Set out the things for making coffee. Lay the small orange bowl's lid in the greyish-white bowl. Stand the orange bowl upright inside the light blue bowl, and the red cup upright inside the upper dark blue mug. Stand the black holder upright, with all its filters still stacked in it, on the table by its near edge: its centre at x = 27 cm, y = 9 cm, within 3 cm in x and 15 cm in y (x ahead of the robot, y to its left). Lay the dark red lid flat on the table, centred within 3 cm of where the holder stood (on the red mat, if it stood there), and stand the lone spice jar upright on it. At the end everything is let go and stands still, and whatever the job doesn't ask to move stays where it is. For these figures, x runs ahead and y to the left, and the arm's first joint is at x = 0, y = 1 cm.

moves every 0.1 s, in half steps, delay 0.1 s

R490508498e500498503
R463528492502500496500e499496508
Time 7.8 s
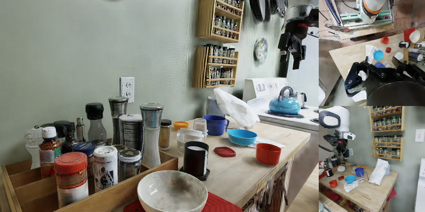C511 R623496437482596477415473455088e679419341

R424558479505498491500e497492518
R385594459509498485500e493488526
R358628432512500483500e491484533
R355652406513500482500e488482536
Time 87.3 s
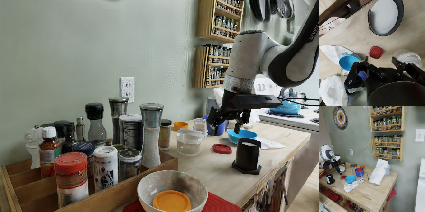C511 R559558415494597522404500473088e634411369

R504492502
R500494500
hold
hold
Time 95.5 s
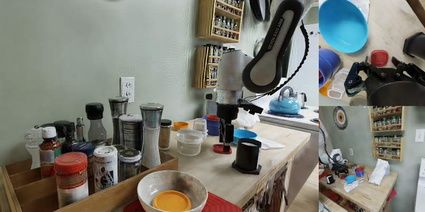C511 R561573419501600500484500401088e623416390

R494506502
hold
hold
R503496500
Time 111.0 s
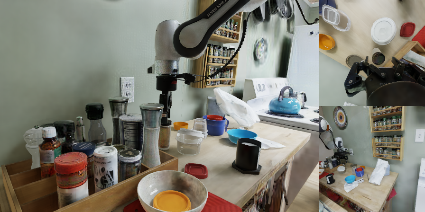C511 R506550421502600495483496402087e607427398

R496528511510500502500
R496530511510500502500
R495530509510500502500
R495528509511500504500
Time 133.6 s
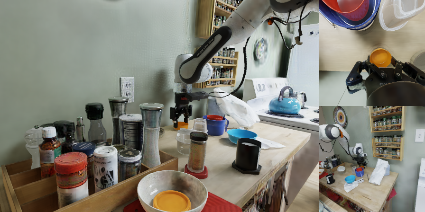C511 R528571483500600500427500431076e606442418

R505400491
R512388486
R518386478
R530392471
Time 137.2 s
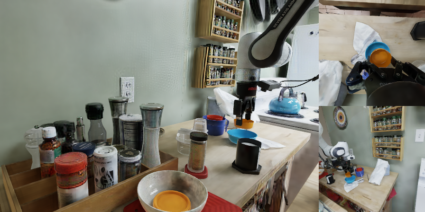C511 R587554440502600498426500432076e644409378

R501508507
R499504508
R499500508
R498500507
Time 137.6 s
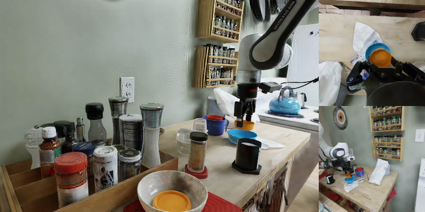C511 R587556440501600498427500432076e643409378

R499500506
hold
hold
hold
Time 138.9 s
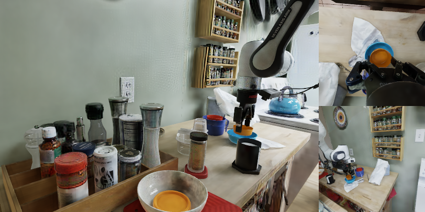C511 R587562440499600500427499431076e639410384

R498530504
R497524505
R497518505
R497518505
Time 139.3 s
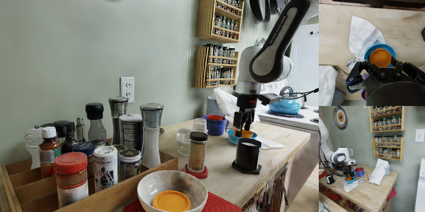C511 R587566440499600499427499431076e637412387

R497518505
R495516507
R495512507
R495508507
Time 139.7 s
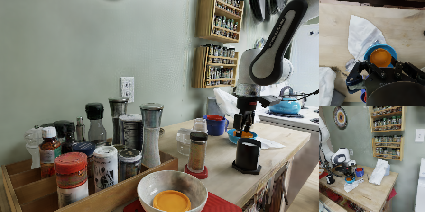C511 R587568440499600499427498431076e635412389

R495504507
R496502508
R496502508
R497502505
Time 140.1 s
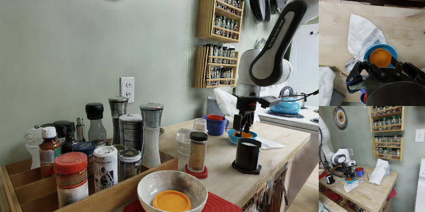C511 R587569440499600499428499431076e635412390

hold
hold
hold
hold
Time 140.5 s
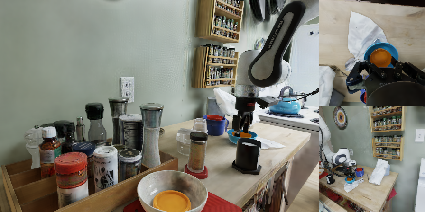C511 R586569441499600500428499431076e634413391

hold
hold
hold
hold
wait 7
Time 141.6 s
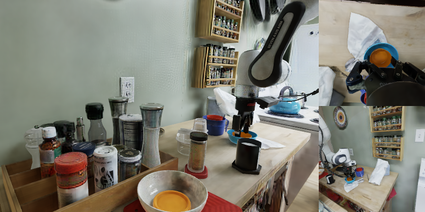C511 R587569441500600499427499431076e634413391

R500498500500500500514
R500498500500500500507
R502498499500500500507
hold
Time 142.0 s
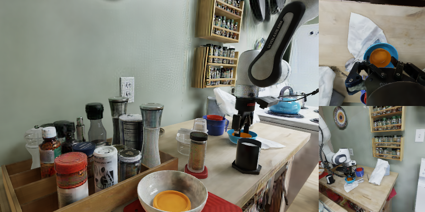C511 R586569441500600499427499431082e634413391

hold
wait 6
R500480497
R500460497
R499438498
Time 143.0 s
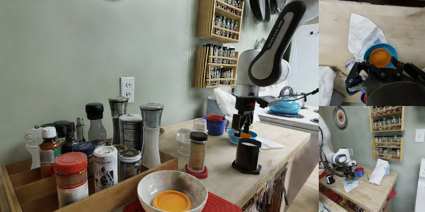C511 R587568441500600499427499431083e635412390

R497422500
R496416498501500502505
R496414498501500502505
R493424495
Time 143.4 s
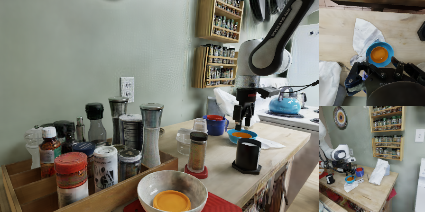C511 R587558442501600500428501431086e641410382

R493434495
R491458495
R489478493
R488494494
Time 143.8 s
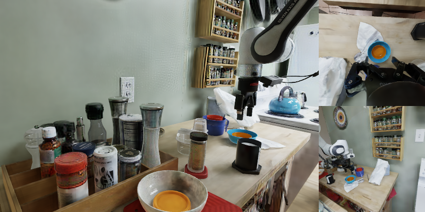C511 R588549442502600501427502431088e647409374

R488502492
R488504492
R487504493
R489504493
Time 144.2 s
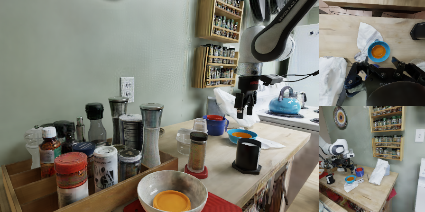C511 R588548441501600501427502431088e648409373

R492504496
R496504501
R497504502
R498504504
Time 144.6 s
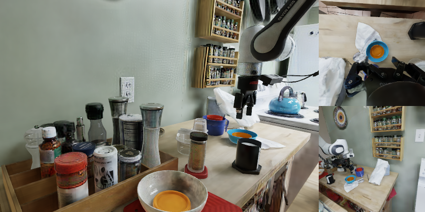C511 R587548440501600500427500432088e648409373

R498504504
R498502504
R499502506
R498500507
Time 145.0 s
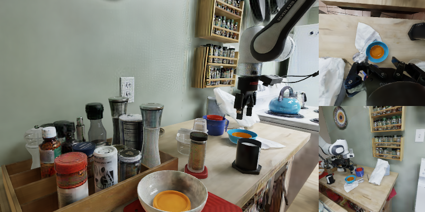C511 R587549440501600499428500431088e648409373

R498500507
R498500507
R499500506
R501500504
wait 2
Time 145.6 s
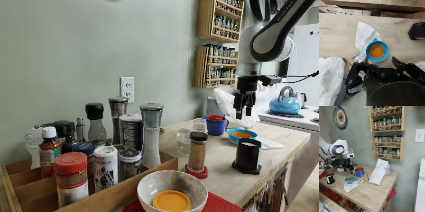C511 R586549441500600499428500431088e647409373

hold
hold
hold
hold
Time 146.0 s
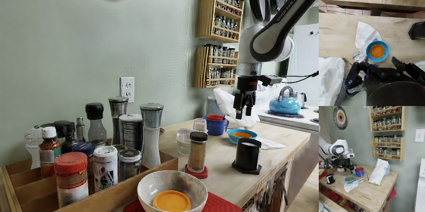C511 R586549441500600500428500431088e647409374

hold
hold
hold
hold
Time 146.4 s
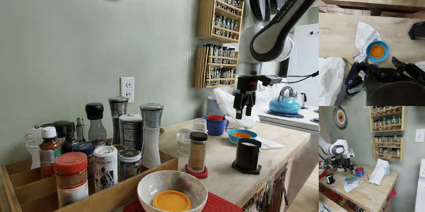C511 R586549441500600500428500431088e647409374

hold
hold
hold
hold
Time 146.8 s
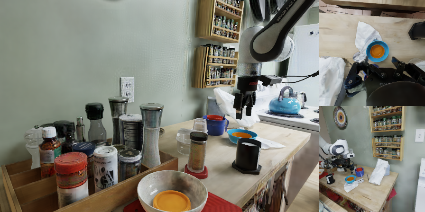C511 R586549441500600500427500431088e647409374

done
